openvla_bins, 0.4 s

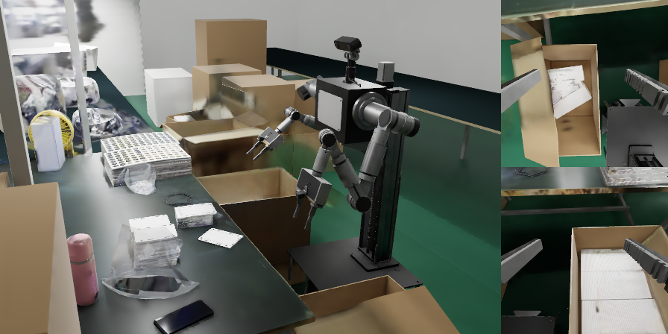R 10 -60 2404, -73 68 -2, -33 -33 88, 92. L 183 192 1656, -29 93 22, -32 -31 90, 92. Base. Camera 868, 0 -94 -34

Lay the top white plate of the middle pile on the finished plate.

128 128 128 128 128 128 255 128 128 128 128 128 128 255 144 128 128
